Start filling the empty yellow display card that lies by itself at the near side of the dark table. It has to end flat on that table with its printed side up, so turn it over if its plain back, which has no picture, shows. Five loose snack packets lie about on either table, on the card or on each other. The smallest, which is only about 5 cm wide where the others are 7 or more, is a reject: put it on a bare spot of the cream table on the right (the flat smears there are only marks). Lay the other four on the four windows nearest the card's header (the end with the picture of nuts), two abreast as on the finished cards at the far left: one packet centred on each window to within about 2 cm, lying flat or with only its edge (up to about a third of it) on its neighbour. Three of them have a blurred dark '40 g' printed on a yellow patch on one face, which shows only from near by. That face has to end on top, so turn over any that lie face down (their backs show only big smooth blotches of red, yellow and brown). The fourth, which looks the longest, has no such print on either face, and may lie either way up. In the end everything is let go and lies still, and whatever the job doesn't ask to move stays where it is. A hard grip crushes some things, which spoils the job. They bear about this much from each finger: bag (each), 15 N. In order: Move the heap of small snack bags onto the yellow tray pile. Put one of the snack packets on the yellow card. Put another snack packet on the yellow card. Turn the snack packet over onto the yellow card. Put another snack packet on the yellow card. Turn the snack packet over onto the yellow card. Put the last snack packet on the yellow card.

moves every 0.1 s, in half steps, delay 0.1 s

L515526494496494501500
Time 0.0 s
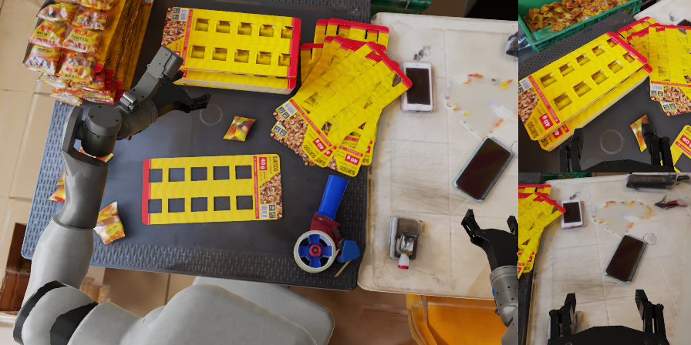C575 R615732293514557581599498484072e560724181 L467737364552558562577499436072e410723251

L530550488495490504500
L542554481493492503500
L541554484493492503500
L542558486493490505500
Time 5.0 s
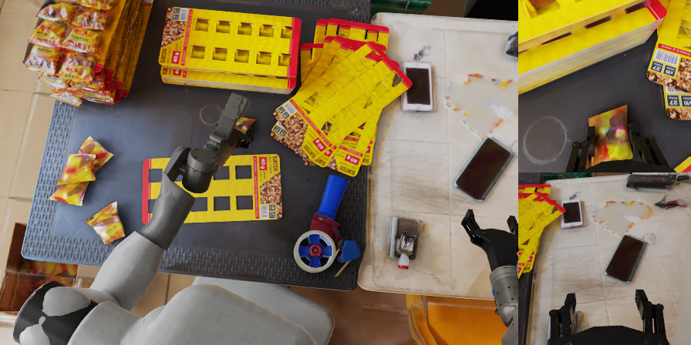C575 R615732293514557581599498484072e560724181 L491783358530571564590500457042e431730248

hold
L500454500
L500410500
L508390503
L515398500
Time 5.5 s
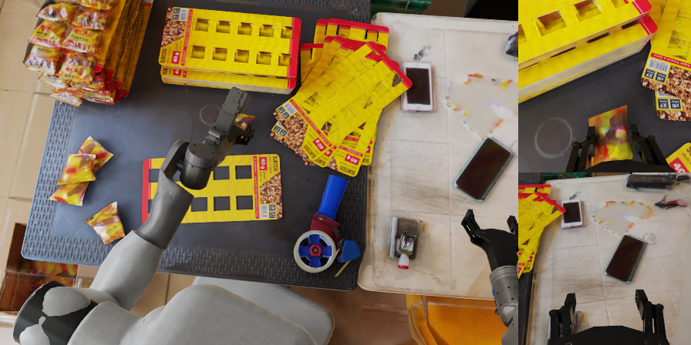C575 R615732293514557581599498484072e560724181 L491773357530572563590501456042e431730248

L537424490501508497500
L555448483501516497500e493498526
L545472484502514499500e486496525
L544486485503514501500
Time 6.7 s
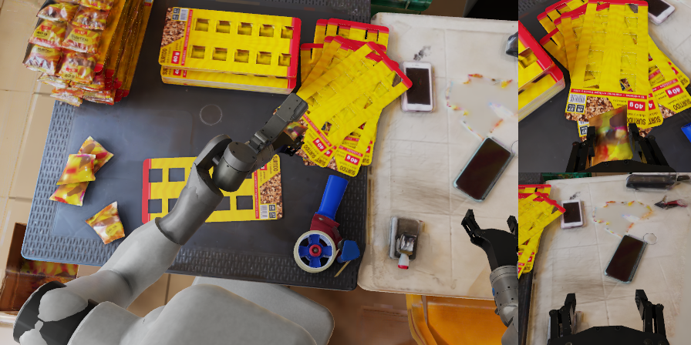C575 R615732293514557581599498484072e560724181 L522759346547571552575500433042e435729258

L567498474503520501500
L539498485503510501500
L541498484500510500500
L558500477500516500500
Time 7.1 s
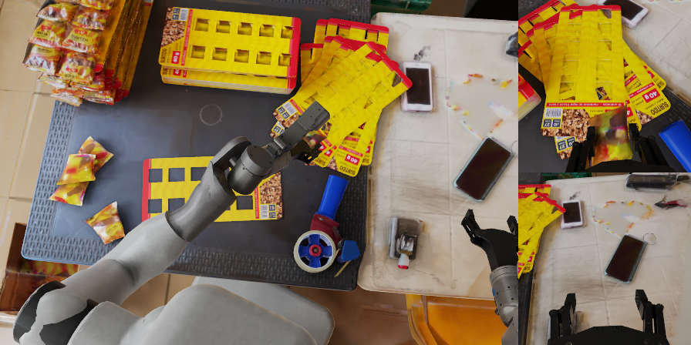C575 R615732293514557581599498484072e560724181 L532759341552571548568500426042e437728263

L571498472500518500500
L542498486502510499500
L544496485502512499500e506490532
L556500478501516502500e513484540
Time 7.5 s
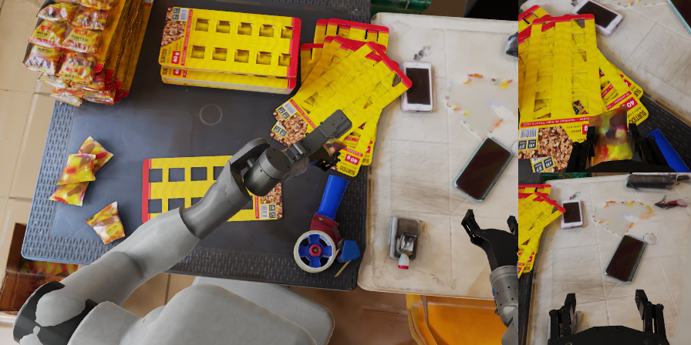C575 R615732293514557581599498484072e560724181 L543759337557571542560500420042e441727267

L566498476503518501500
L542498486500510500500
L543500483500510500500
L558502477500516500500
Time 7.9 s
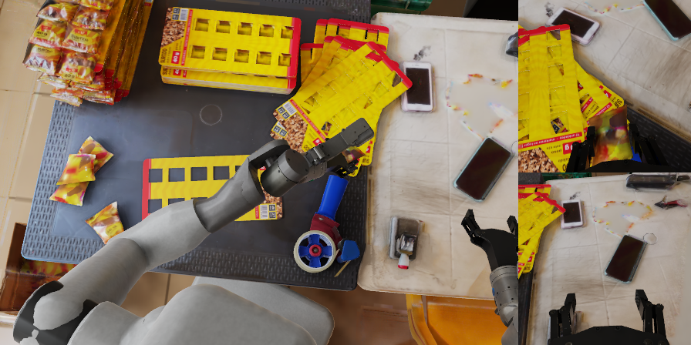C575 R615732293514557581599498484072e560724181 L553759333560571537552500415042e445724274

L570500470500520500500e531478540
L566508476502516499500e531476540
L564518477503516501500
L557524476501516502500
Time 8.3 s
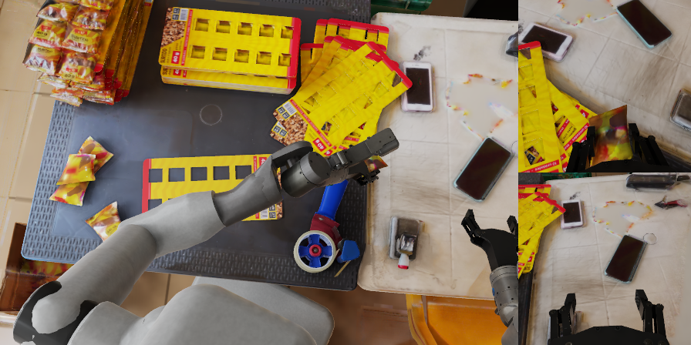C575 R615732293514557581599498484072e560724181 L566760327565571529541500409042e450720280

L554532479500514500500
L551544482500512500500
L548548481501512502500
L545550482501512502500
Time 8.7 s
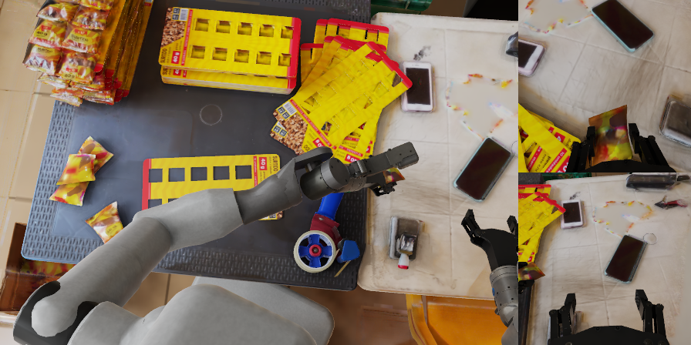C575 R615732293514557581599498484072e560724181 L577768323567570522532500405042e458717282

L539550485501512502500e537478513
L532546488501510502500e534478510
L519530495503506501500
L509526496
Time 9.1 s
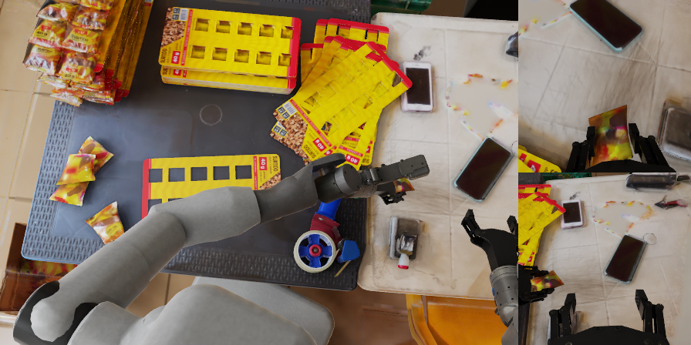C575 R615732293514557581599498484072e560724181 L585777320569571517525500403042e465713284

L504528499
L499526498
L499520498
L501514497e504492509
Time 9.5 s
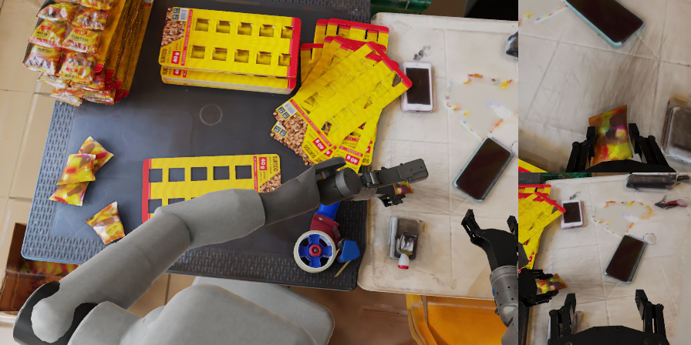C575 R615732293514557581599498484072e560724181 L586782320569571518524500403042e468713283

L501512497e504490509
L500512504
L497516503
L500516500
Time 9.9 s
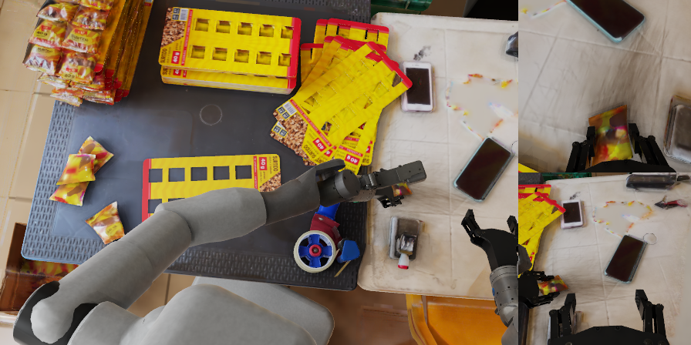C575 R615732293514557581599498484072e560724181 L586785320569571518524500403042e468712284

L502512499
L502506499500500500514
L499502498500500500509
L499502498500500500505
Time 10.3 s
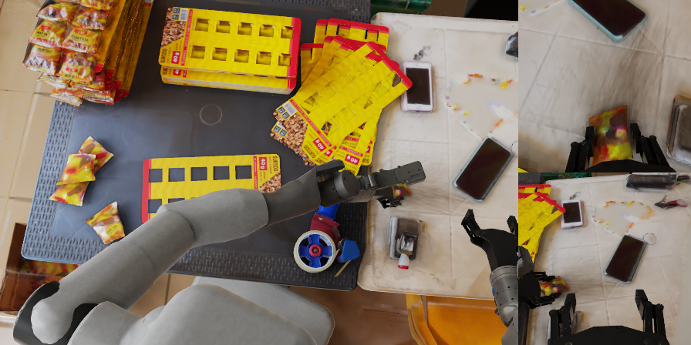C575 R615732293514557581599498484072e560724181 L586786320569570517524500403048e469712284

hold
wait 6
L497454499
L499408498
L496390501501502497521
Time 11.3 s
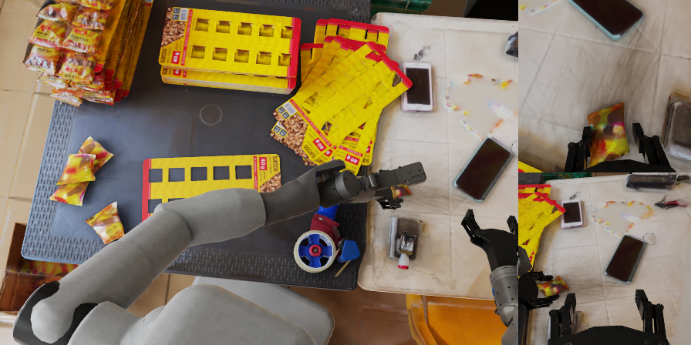C575 R615732293514557581599498484072e560724181 L585782319568572517524500403051e467712285

L485398500501502497521
L459432499501508497514
L443458492499516498500
L442484495501514502500
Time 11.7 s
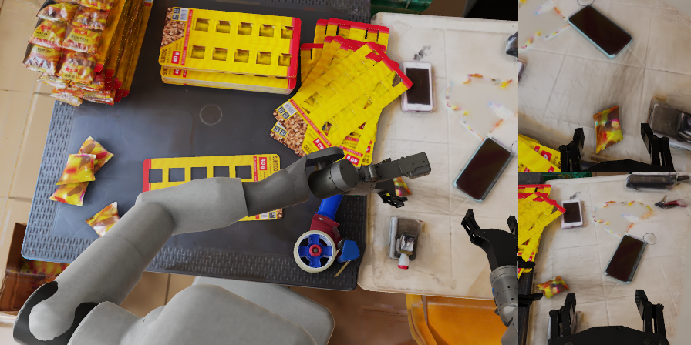C575 R615732293514557581599498484072e560724181 L579765318569571514520501402071e457712289

L443490492501512502500
L437494486501514502500
L427500490501516502500
L454498492501510502500
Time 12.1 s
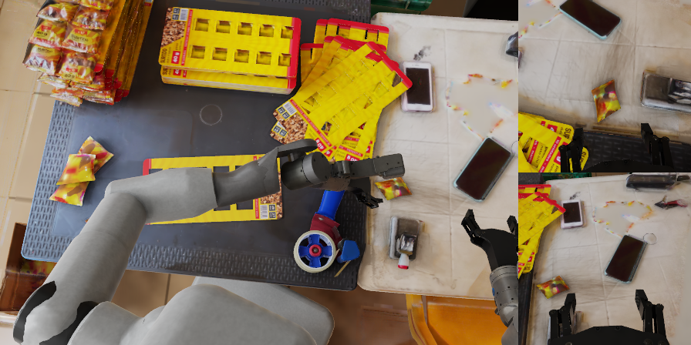C575 R615732293514557581599498484072e560724181 L566764316569572508510501400071e444711294

L454498497503508501500
L442496488500514500500
L426502492501514504500
L455498494503508501500
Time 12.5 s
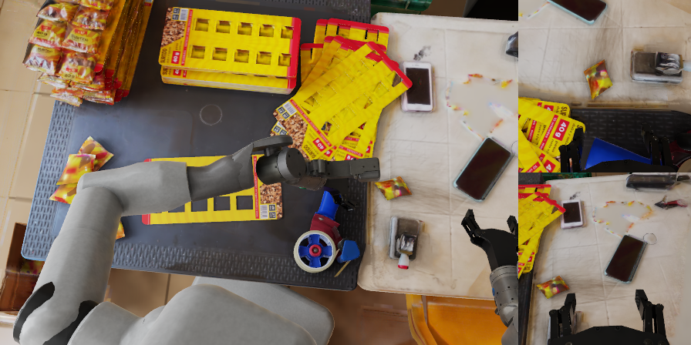C575 R615732293514557581599498484072e560724181 L555764315568573502501501400071e433708296

L456496492502510499500
L439498487501514502500
L424500493501514504500
L455496494501510502500
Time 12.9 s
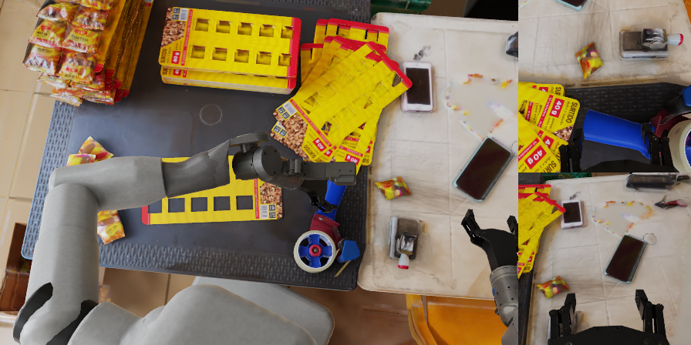C575 R615732293514557581599498484072e560724181 L543764312568574497493502400071e422704297

L455498496501510502500
L444494490502514499500
L427498494503514501500
L453498495501510502500
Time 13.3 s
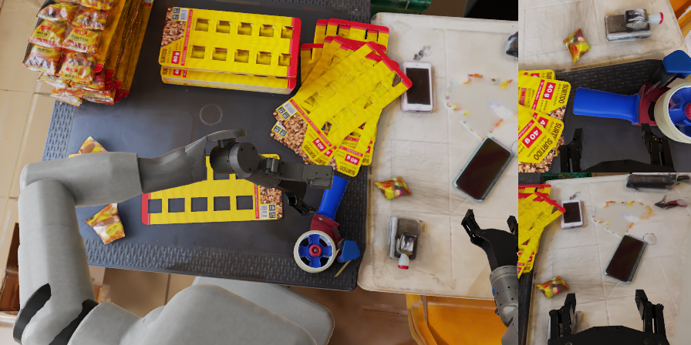C575 R615732293514557581599498484072e560724181 L532764311567574491484503401071e412699297

L453500495501510502500e466486490
L442496488501514502500e456480485
L426498492501512502500
L455496496500508500500
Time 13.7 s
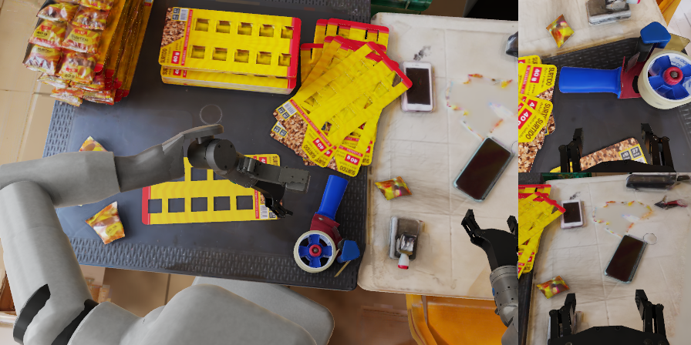C575 R615732293514557581599498484072e560724181 L520764309564575486475503403071e404694295

L454498497501508502500
L443496490503514501500
L426500492501514504500
L454500492501508502500
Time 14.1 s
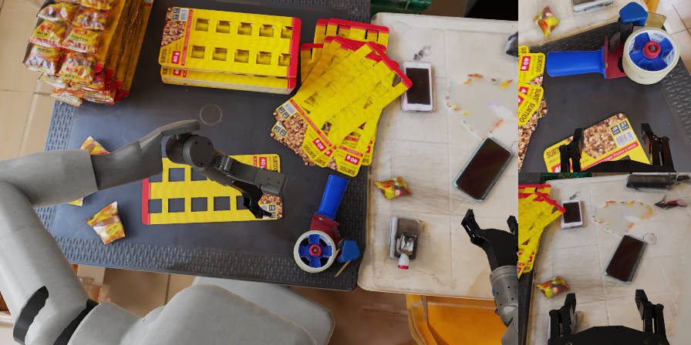C575 R615732293514557581599498484072e560724181 L509764307562576481467503406071e396689293

L455500494501508502500
L439498487500514500500
L424500491501514502500
L452500493501508502500
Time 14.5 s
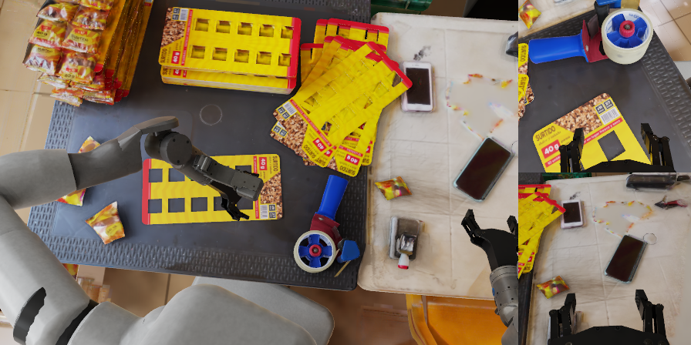C575 R615732293514557581599498484072e560724181 L497763305560576476460503409071e390682290

L454500492501510502500
L442498488501514502500
L426502492501514504500
L453500495501508502500
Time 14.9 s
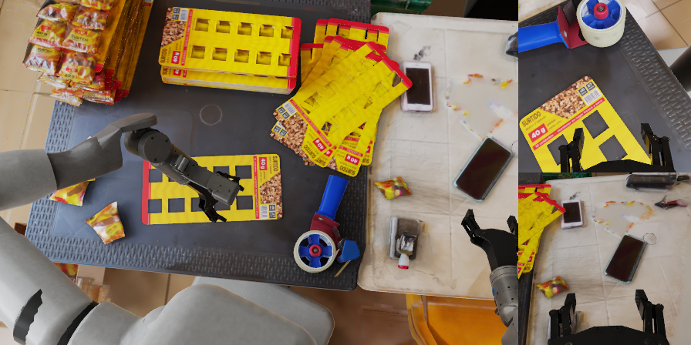C575 R615732293514557581599498484072e560724181 L486763304557577472452504413071e385676287

L452500493501508502500
L438500490501512502500
L425502491500514504500
L453500495499508503500
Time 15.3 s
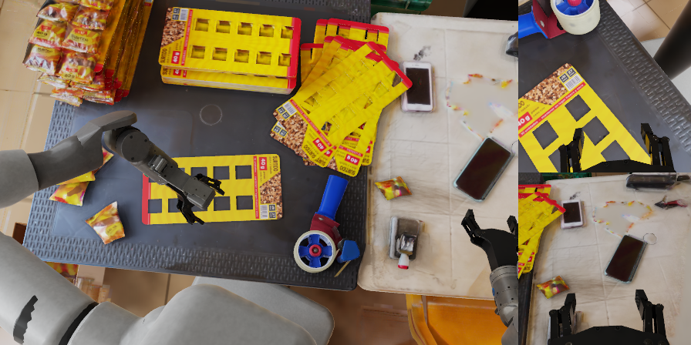C575 R615732293514557581599498484072e560724181 L474763302553578467444503417071e381671284

L453500495501508502500
L438500490501514502500
L424502491501514504500
L454500497501508502500
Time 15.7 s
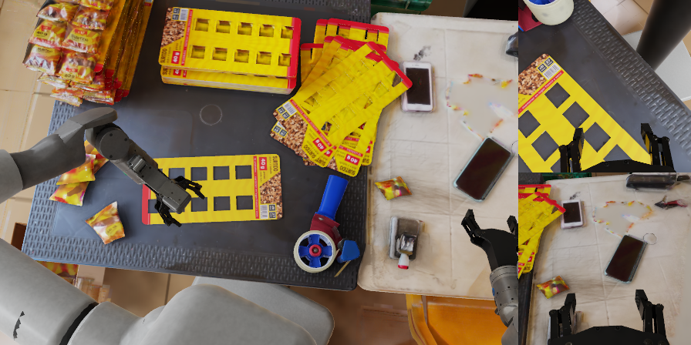C575 R615732293514557581599498484072e560724181 L462764300549579463437503422071e378666281

L453500495501508502500
L439500492501512502500
L423502489500514504500
L453500495501508502500
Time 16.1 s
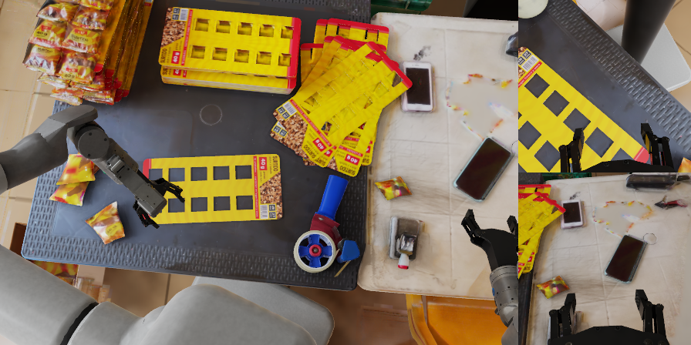C575 R615732293514557581599498484072e560724181 L451764298545580460431503428071e376661279

L453500495501508502500
L439498492501512502500
L424500491501512504500
L453500495501508502500
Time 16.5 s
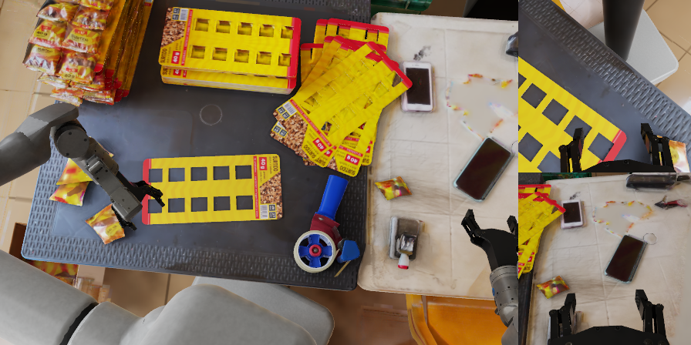C575 R615732293514557581599498484072e560724181 L439764296541580457425502434071e375657277

L452502493499508503500
L441504491501514502500
L430504491501514504500
L455502494501508502500
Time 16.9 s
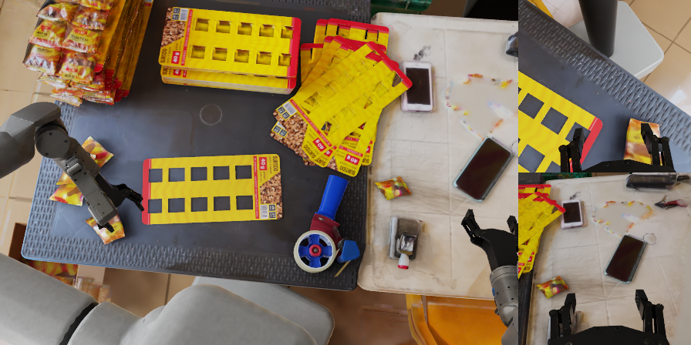C575 R615732293514557581599498484072e560724181 L427764295535581454419501441071e375654275

L469512497501504502500
L473520498500504500500
L474520495500504500500
L480516497500504500500
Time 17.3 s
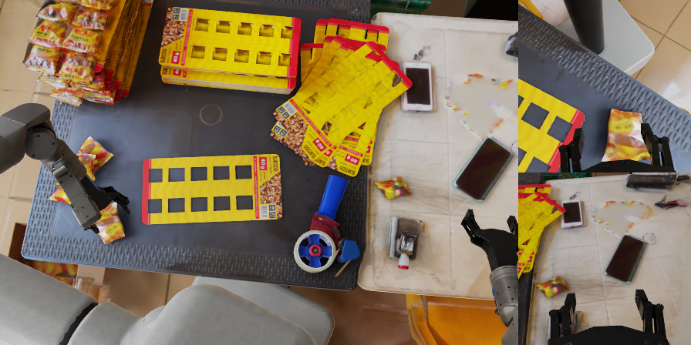C575 R615732293514557581599498484072e560724181 L420767294533582453417501444071e375654275

L486512497
L489510498500502500500
L490510497
L491510499500502500500
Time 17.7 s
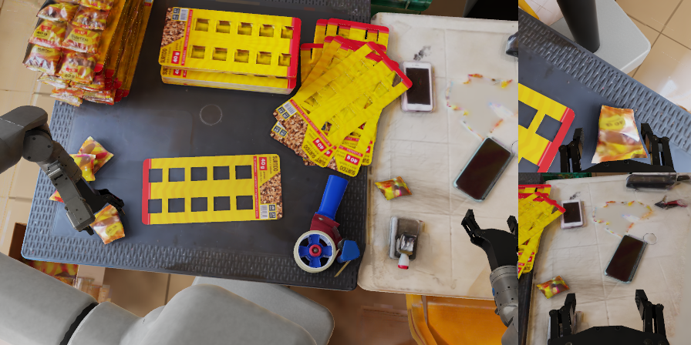C575 R615732293514557581599498484072e560724181 L417769293531582452416501446071e375655275

L490510497
L491508499500502500500
L496504500
hold
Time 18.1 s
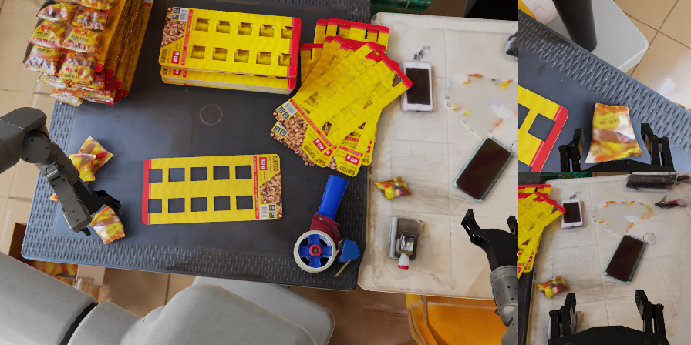C575 R615732293514557581599498484072e560724181 L415771293531582452415500447071e375656276

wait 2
L505518490
L505532481
L503526481
L501522491
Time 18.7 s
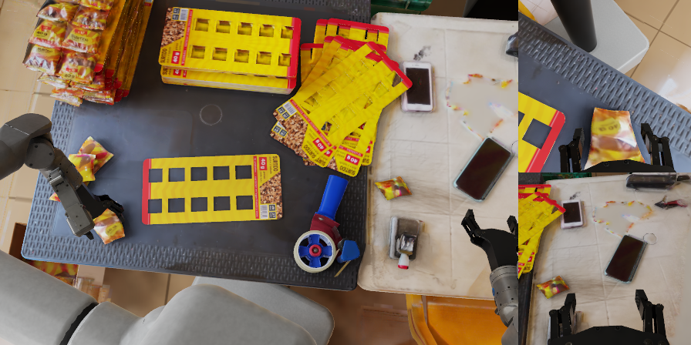C575 R615732293514557581599498484072e560724181 L415775291531582452415501447071e375657277

L500524500
L500522500
L500514500
L500512500
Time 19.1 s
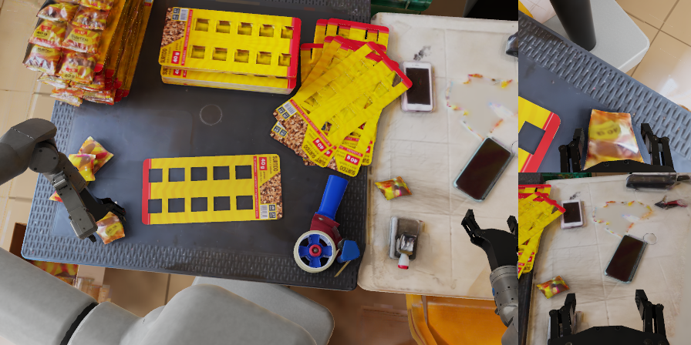C575 R615732293514557581599498484072e560724181 L415779290531582452415501447071e376660278

L500514500
L500516500
L499514498
L501512497
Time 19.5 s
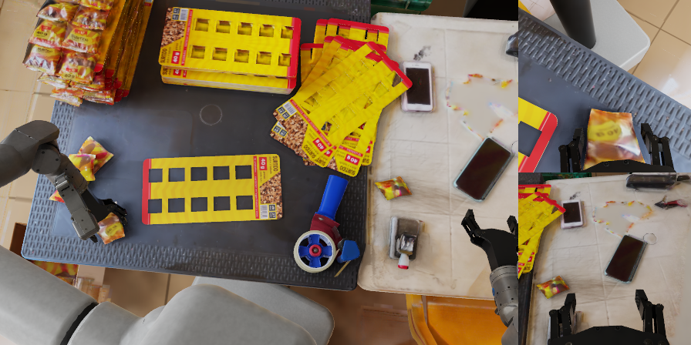C575 R615732293514557581599498484072e560724181 L415782290531582452415501447071e376662279

L500508500500502500495
L500502500500502500495
L501500502500500500492
L501500502500500500492
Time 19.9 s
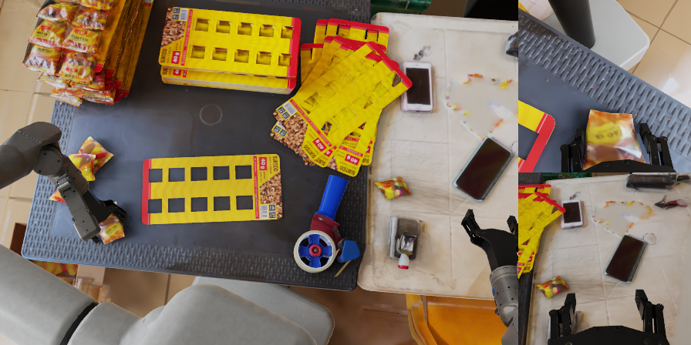C575 R615732293514557581599498484072e560724181 L415783290530582451415500448067e377663279

L501500502500500500492
L503500501500498500492
L503500501500498500492
L503500501500500500492
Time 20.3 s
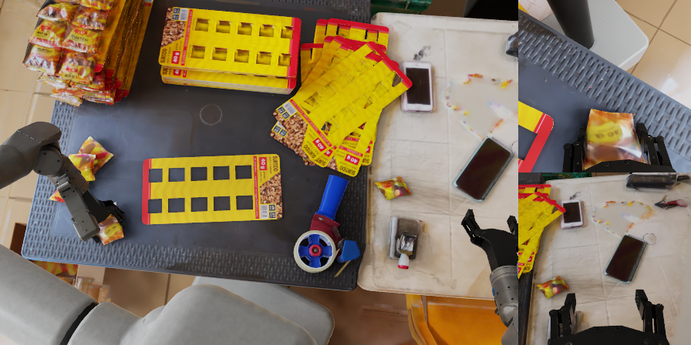C575 R615732293514557581599498484072e560724181 L415783290530582451415500448060e377663279

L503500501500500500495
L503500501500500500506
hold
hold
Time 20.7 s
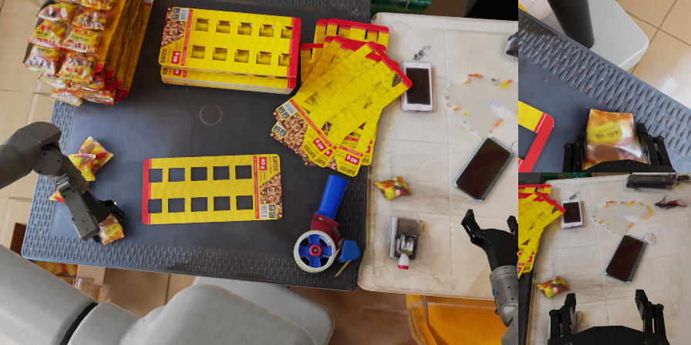C575 R615732293514557581599498484072e560724181 L415783290530582451415500448060e376662279

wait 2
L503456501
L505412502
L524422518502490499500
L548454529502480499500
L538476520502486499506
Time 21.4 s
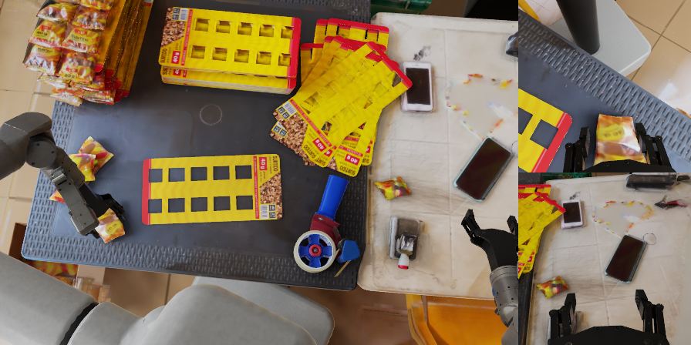C575 R615732293514557581599498484072e560724181 L420771292533581452418500443057e375656276

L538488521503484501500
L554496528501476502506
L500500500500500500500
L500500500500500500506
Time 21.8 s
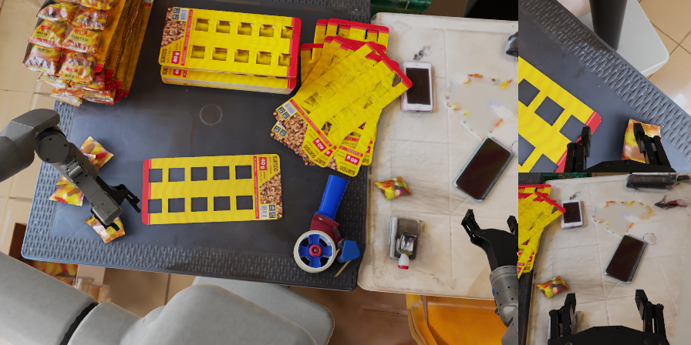C575 R615732293514557581599498484072e560724181 L428769296538582457425500434053e375656276

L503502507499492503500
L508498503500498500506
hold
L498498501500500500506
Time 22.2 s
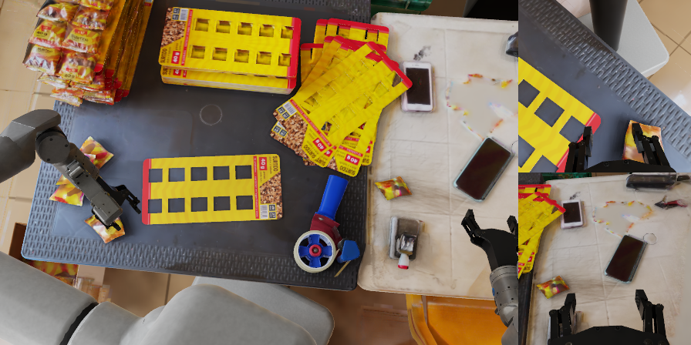C575 R615732293514557581599498484072e560724181 L428769296538582457426499432049e375656276

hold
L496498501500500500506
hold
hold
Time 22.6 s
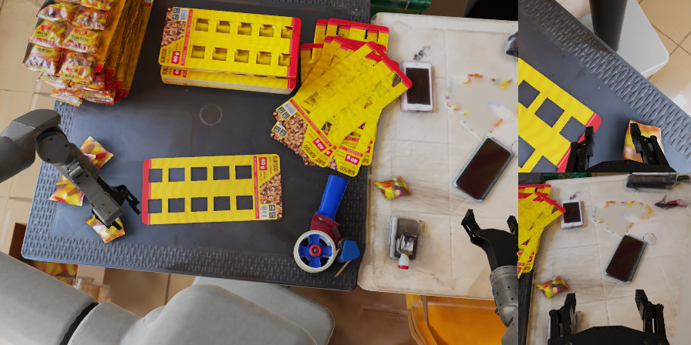C575 R615732293514557581599498484072e560724181 L428769296538582457426499432045e375656276

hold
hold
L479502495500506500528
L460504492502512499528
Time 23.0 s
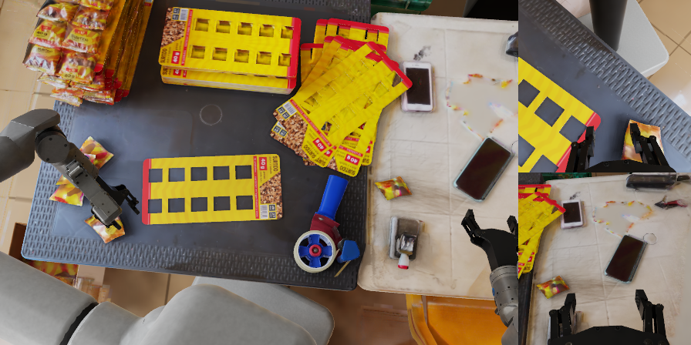C575 R615732293514557581599498484072e560724181 L428769296538582457426500433049e375656276

L455508490501510502519
L472506489
L477506492498504501500
L477504492500506500500
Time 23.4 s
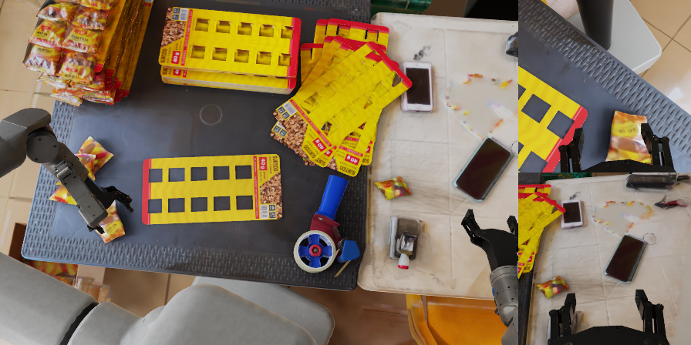C575 R615732293514557581599498484072e560724181 L421770295536582456422500437071e375655275

L477506490500506500500
L479504491
L480504493499504503500
L482504492
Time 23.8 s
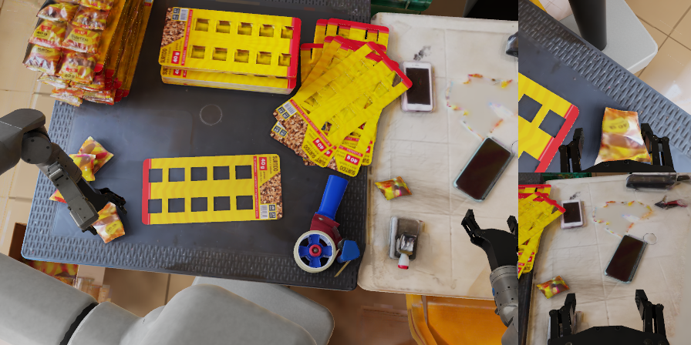C575 R615732293514557581599498484072e560724181 L418770294535582455420501440071e375654275

L484504491500504500500
L482504492500504500500
L489504494
L494504496
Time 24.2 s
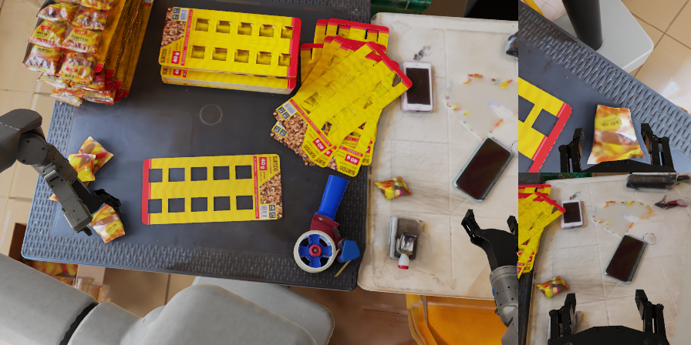C575 R615732293514557581599498484072e560724181 L415770293534582454418501442071e375654275

L496504495
L498502494
L498502494
L498502494
L499502496
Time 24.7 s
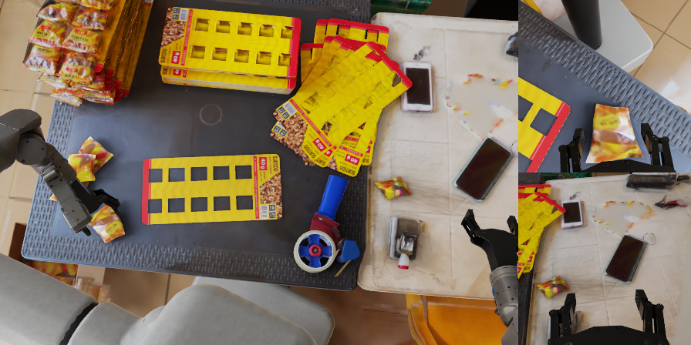C575 R615732293514557581599498484072e560724181 L415771293533582454418501442071e375654275

hold
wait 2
L502512495498502501500
L503524492
L505528490
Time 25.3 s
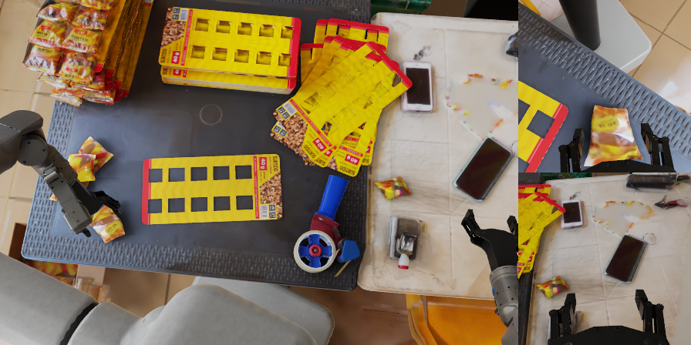C575 R615732293514557581599498484072e560724181 L415772292533582453418500443071e375655276

L503528490
L502530493
L501528497
L500522500
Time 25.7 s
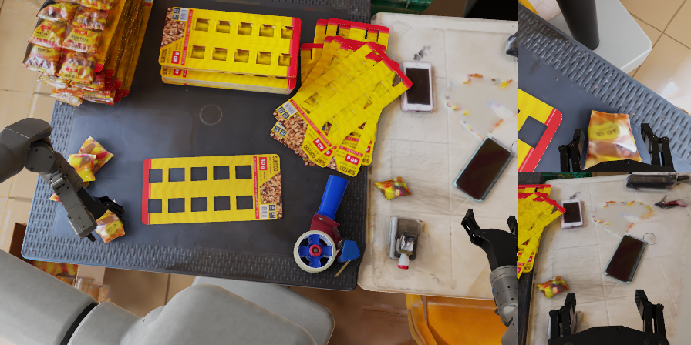C575 R615732293514557581599498484072e560724181 L415778291533582453418500443071e375659277

L500514500
L500512500
L499514503
L501516502
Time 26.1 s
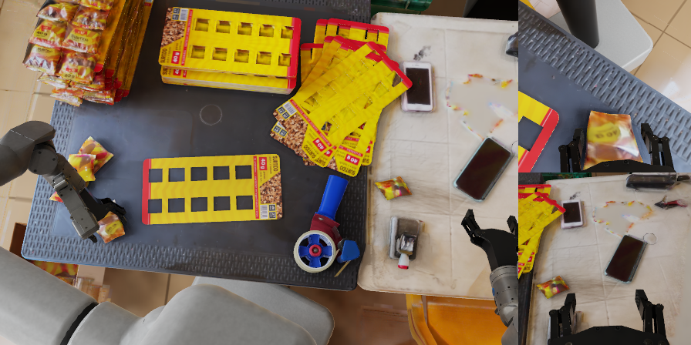C575 R615732293514557581599498484072e560724181 L415781291533582453418500443071e376661278

L500516500
L500514500
L500506500500502500495
L500504500500502500495
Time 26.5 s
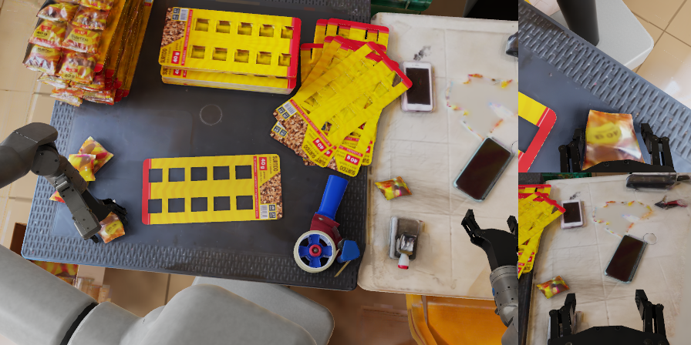C575 R615732293514557581599498484072e560724181 L415784291533582453418500443071e377663279

L500504500500500500492
L503504501500500500492
L503504501500500500492
L503502503500498500492
